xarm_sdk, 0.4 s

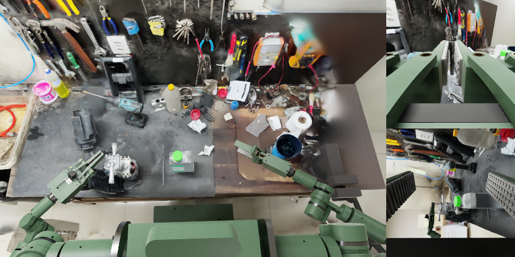R 377 -180 302, 54 81 -21, 0 -26 -97, 85. L 358 367 281, 71 -70 -1, -70 -71 0, 8. Camera 69 -7 1296, 36 0 -93, -2 -100 -1
right.set_servo_cartesian([377.4, -179.6, 302.0, -102.5, -8.3, -32.0])
right.set_gripper_position(847)
left.set_servo_cartesian([358.0, 367.1, 280.6, -166.0, -89.5, -58.7])
left.set_gripper_position(76)

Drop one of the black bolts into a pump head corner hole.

right.set_servo_cartesian([377.4, -179.6, 302.0, -102.6, -8.3, -32.1])
right.set_gripper_position(850)
left.set_servo_cartesian([358.9, 366.1, 282.8, -163.9, -89.4, -61.0])
left.set_gripper_position(0)
